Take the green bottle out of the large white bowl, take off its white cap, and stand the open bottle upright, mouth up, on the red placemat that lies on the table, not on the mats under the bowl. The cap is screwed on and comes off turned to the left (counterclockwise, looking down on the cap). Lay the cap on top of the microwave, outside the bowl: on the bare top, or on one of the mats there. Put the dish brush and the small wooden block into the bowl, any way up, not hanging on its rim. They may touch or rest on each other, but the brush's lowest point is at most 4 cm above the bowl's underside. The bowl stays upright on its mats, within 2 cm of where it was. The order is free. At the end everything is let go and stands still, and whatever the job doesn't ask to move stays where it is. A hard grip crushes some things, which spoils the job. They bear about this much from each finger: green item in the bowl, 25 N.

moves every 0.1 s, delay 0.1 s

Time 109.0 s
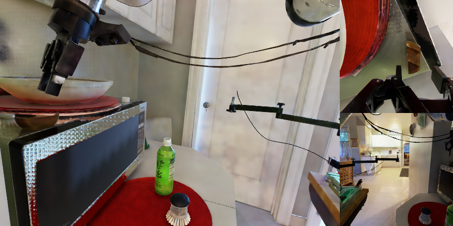C513 R439518336476594476573501431048e575451342

R494522494
R493519496
R492519498
R492518499500502501500
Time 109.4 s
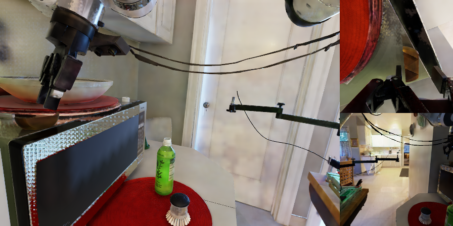C513 R439523334477594476572500431048e575451342

R492517499
R492515499
R492514499
R491514499
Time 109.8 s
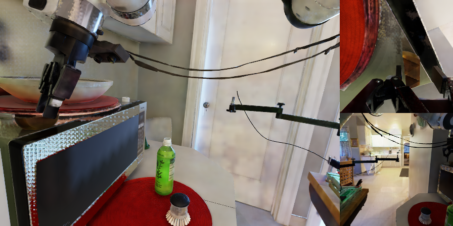C513 R439527334477594476572500430048e574452342

R491513499
R492510500
R492508501
R493505501
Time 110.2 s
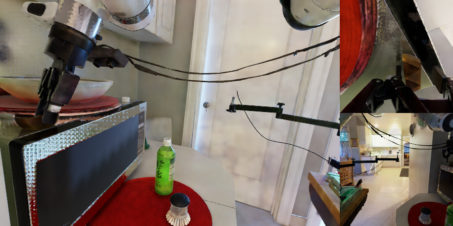C513 R438529333477594476572500430048e573453342

R493504501
R493504501
R493504501
R494504501
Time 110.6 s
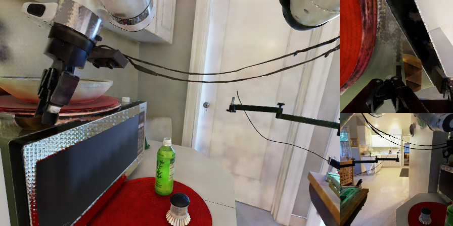C513 R438529333476594476572500430048e573454342

R494503501
R495501501
R496500501
R497499501
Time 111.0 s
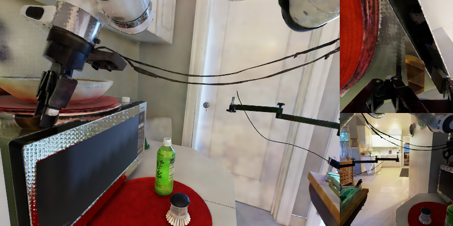C513 R437530334475594477571501430048e573454342

hold
hold
hold
R502500499
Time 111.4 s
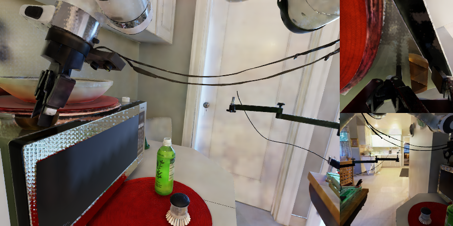C513 R436530334475594477571502430048e572455342

R502500499
R502500499
R502500500
R502500500
R502500500
R502500500
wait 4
R501499501500500500460
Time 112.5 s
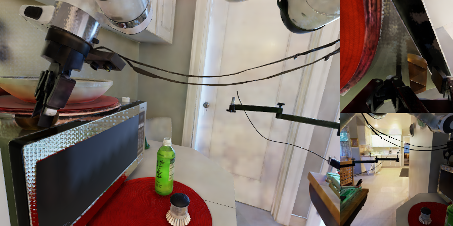C513 R436530334475594477571501430048e572455341

R501499501500500500460
R501499501500500500460
R501499500500500500465
R501499500500500500473
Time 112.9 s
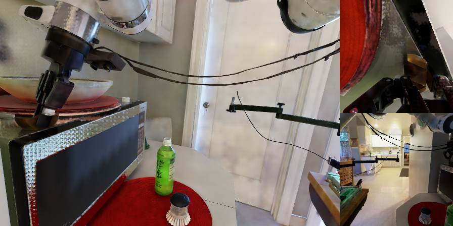C513 R436530334475594477571501430024e572455341

R501499500500500500477
R501499500500500500477
R501499500500500500477
hold
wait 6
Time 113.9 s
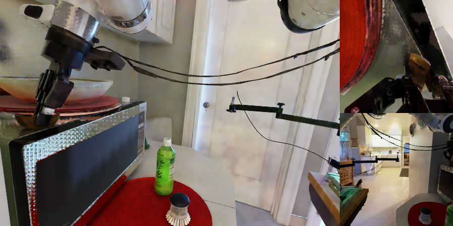C513 R436530334475594477571501430024e573454341

hold
R501479500499503501490
R501457500499505501490
R500440503498512503490
R500431505497518505490
R497438517496522506490
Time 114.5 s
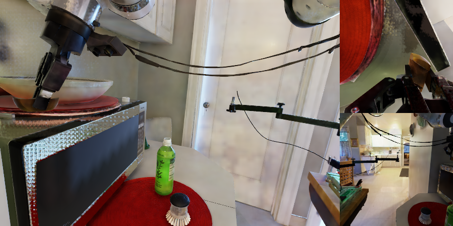C513 R435516335470593479564503423024e575450341

R495449528495524507490
R491469538494524507490
R488485542494522507490
R487496538494519507490
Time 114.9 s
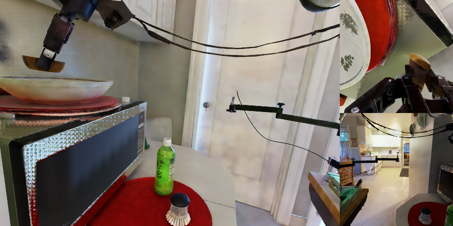C513 R434502346461591485543504410024e579444341

R485501537494518507490
R483502537494518507490
R484501533494516507490
R482501535494517508490
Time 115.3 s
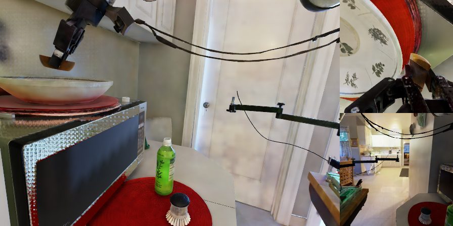C513 R432501359454588490526503403024e580444344

R480502537494517508490
R480503534495516508490
R477507536495517508490
R475510537495518509490
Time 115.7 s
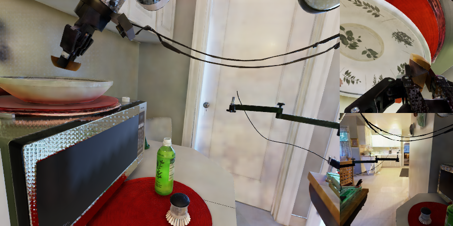C513 R430501369449586496511501401024e580445346

R474511534495516508490
R473522528495516509490
R472529521495517509490
R473533515495516509490
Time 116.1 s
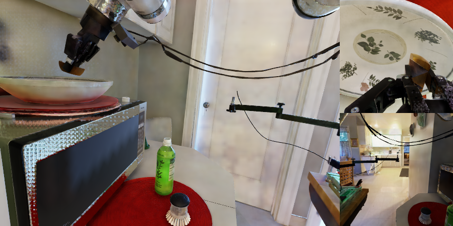C513 R426506382444583504491498400024e577449347

R476533507496512507490
R478529501498507506490
R481524498498504505490
R482519497499503505490
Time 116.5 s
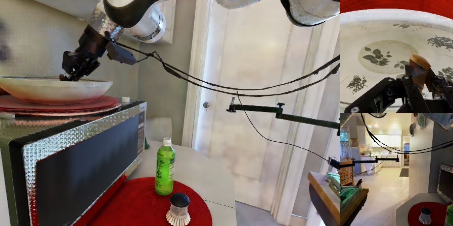C513 R423516384442581507481495402024e575454347

R484515498499503504490
R485512498499502504490
R485511497499502504490
R485511497499501504490
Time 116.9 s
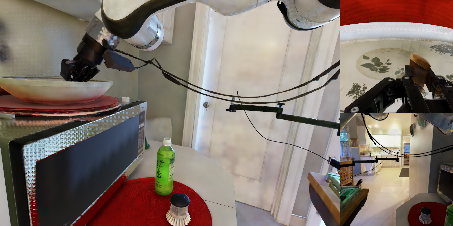C513 R422519384442581508478495403024e573456347

R485512497499501504490
R485511497500501504490
R486509497500501504490
R487506497500501504490
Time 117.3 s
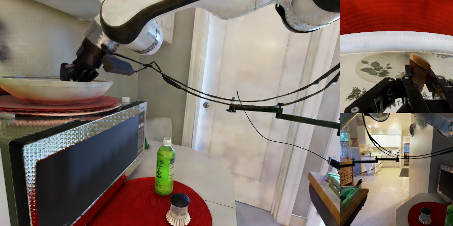C513 R422522385442581509477494403024e573457347

R487503497499500504490
R488502497499500503490
R488502497499500503490
R488503497499500503490
